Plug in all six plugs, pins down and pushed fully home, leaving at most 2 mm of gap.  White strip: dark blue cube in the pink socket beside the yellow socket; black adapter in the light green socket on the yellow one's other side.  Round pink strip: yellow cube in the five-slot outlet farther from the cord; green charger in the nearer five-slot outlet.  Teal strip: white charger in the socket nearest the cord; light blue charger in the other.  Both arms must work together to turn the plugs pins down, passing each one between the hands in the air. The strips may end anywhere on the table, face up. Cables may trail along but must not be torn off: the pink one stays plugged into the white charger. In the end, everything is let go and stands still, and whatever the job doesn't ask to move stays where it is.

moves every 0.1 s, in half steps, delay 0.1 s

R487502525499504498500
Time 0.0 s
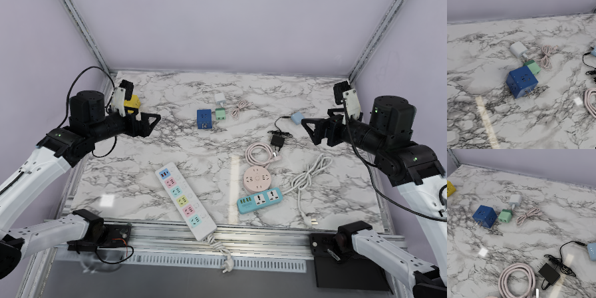C562 R559639349449547573586521547095 L439655364553551568584472455095

R473506551495506496500
R459508572495510495494 L506490502494502498500
R451494584501514496494 L510478503489504495500
R448478587507516496500 L515466506485506494500
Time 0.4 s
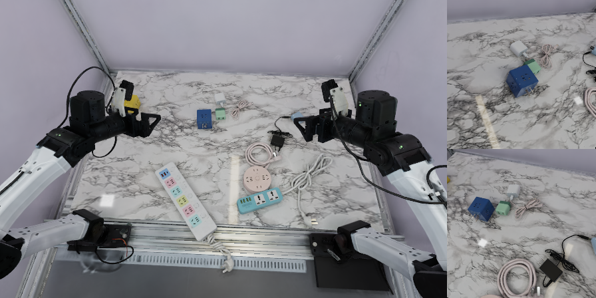C562 R554646354452555568587521544091 L439656364553553567585471455095

R465456565516514500500 L515454504490508491500
R463452566518516501500 L518442503487508488500
R456466567516516500500 L517440499479510486500
R442474575515516500500 L523434500473510484500
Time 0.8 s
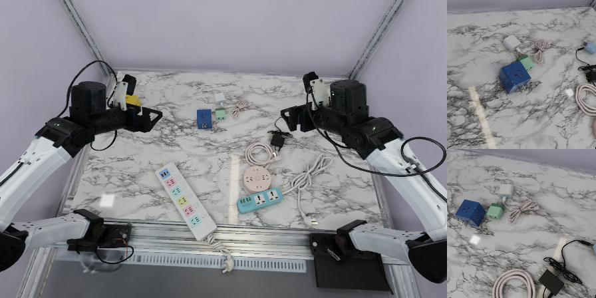C562 R547648363458558569590518540089 L441652364556556561583466455095

R454474562514512502500 L518446497479510486500
R455478558514514502495 L518456488475510485493
R451474557516516502495 L519462483471510484493
R433474562518516503500 L523450486468510481500
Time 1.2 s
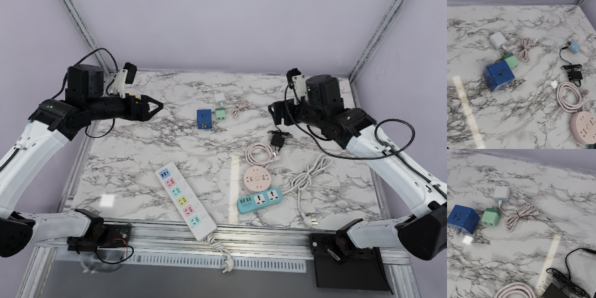C562 R540653371463561570592515536086 L444645365561559553579457457091

R444476553516512502500 L520456487476508483500
R447484549516514502500 L520460481476508483500
R445482547518516503500 L523464477471508484500
R430484551520516503500 L529456479468508481500
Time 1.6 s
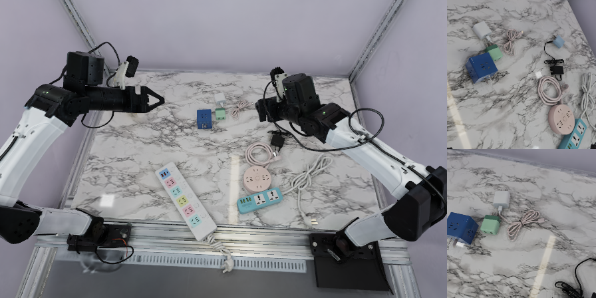C562 R531658376468561572594511533085 L447640364566561544575447461089

R441482541517512505500 L523460484475508485500
R443488540515514504500 L525466476473508484500
R442486538517516505500 L529468471471508484500
R427488540519516505500 L536462469468510481500
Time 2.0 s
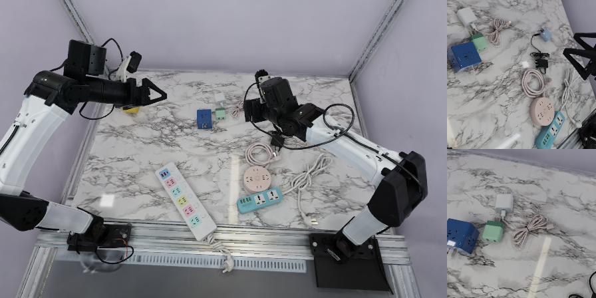C562 R522663380472561574595508530085 L451637364570562535571438467088

R437486530517512505500 L530468473474508482500
R440496527517514505500 L534470468471508484500
R442494527517516505500 L537472465469510483500
R428496527521516506500 L546468463468510483500
